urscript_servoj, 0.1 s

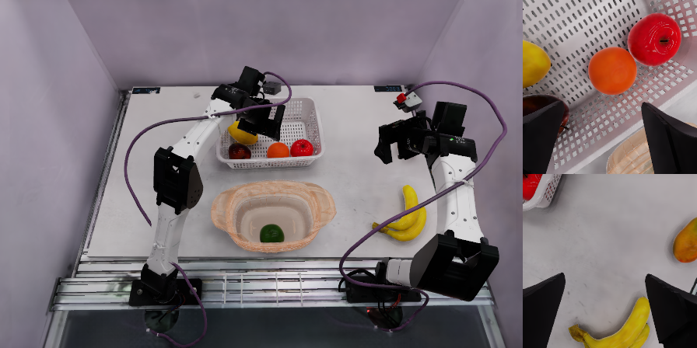R joints -16 75 70 -42 -29 -27, 341 -329 221, 70 30 -64, 40 -92 0, 84. L joints -28 131 129 -57 14 -6, 448 12 144, 32 -45 -83, -50 -83 26, 83. Camera -172 19 959, 50 1 -86, -1 -100 -2
servoj([-0.2774, 1.3077, 1.2284, -0.7413, -0.5092, -0.4686]) # right
rq_move(1) # right
servoj([-0.4962, 2.2840, 2.2435, -0.9894, 0.2412, -0.1006]) # left
rq_move(2) # left

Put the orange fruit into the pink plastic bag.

servoj([-0.2729, 1.3144, 1.2275, -0.7504, -0.5181, -0.4783]) # right
rq_move(0) # right
servoj([-0.5162, 2.3685, 2.3869, -1.0842, 0.2424, -0.1284]) # left
rq_move(0) # left
